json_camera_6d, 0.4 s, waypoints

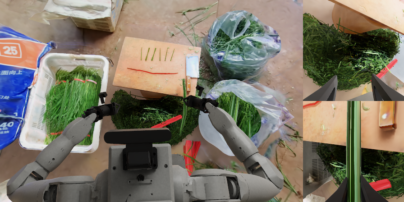R 212 -6 1374, -53 -17 83, 79 25 56, 16. L -215 35 1332, 47 -20 86, 86 -13 -50, 47. Camera 1367, 0 -33 -94
{"right": {"position": [0.212, -0.006, 1.374], "rotation": [0.302, -0.953, -0.007, 0.793, 0.248, 0.557], "gripper": 0.016}, "left": {"position": [-0.215, 0.035, 1.332], "rotation": [-0.213, -0.971, -0.109, 0.855, -0.132, -0.501], "gripper": 0.047}}

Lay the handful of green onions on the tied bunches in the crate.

{"right": {"position": [0.060, -0.020, 1.377], "rotation": [0.338, -0.941, 0.019, 0.707, 0.267, 0.654], "gripper": 0.011}, "left": {"position": [-0.076, 0.051, 1.323], "rotation": [-0.306, -0.951, -0.049, 0.716, -0.196, -0.669], "gripper": 0.048}}
